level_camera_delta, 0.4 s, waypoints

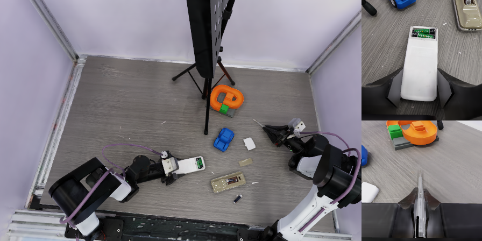R 369 869 343, -67 8 74, 74 -2 67, 10. L 5 874 177, 92 29 28, 29 0 -96, 56. Camera 892, 1 92 40, 100 -1 0

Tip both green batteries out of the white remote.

R501507499497502501490 L493510503499497504460
